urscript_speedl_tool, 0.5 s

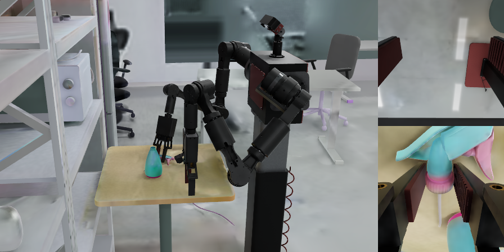R -148 875 1909, -19 93 -32, 85 -1 -53, 29. L 3 719 1309, -1 100 -2, -13 2 99, 85. Camera 898, 0 34 94, 100 0 0

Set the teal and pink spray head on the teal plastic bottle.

speedl(in_tool([-0.077, 0.002, -0.153, -0.42, -0.21, -0.12]), a=5) # right
rq_move(255) # right
speedl(in_tool([0.000, 0.000, 0.000, 0.00, 0.00, 0.00]), a=5) # left
rq_move(1) # left
